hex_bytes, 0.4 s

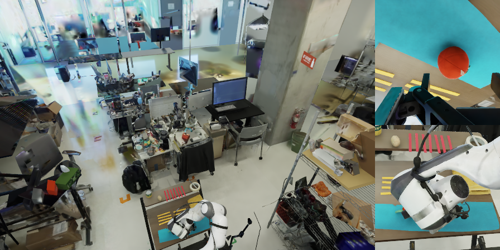R -117 1960 1061, -40 88 26, -57 -1 -82, 80. Camera 2040, 0 57 82, 100 0 0

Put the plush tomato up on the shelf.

7FE8008028097FF80319B
